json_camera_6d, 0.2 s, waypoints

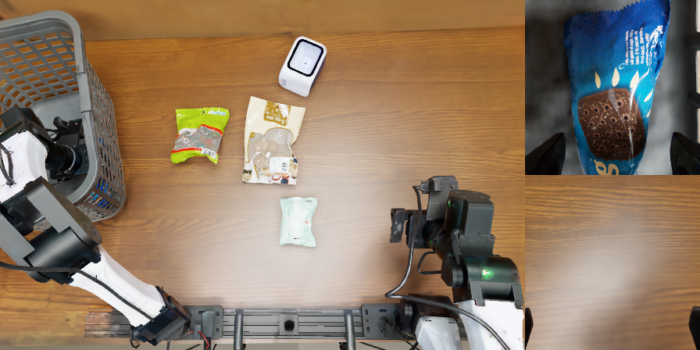R 316 78 767, 2 -26 96, 100 -2 -2, 99. L -404 -19 912, 16 12 98, 98 -17 -13, 64. Camera 904, -3 -33 -95
{"right": {"position": [0.316, 0.078, 0.767], "rotation": [-0.030, -0.964, -0.264, 0.999, -0.025, -0.024], "gripper": 0.099}, "left": {"position": [-0.404, -0.019, 0.912], "rotation": [-0.149, -0.978, 0.148, 0.976, -0.169, -0.135], "gripper": 0.064}}

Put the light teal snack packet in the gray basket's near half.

{"right": {"position": [0.316, 0.078, 0.767], "rotation": [-0.033, -0.963, -0.266, 0.999, -0.026, -0.028], "gripper": 0.100}, "left": {"position": [-0.417, -0.038, 0.864], "rotation": [-0.140, -0.984, 0.106, 0.983, -0.151, -0.109], "gripper": 0.064}}
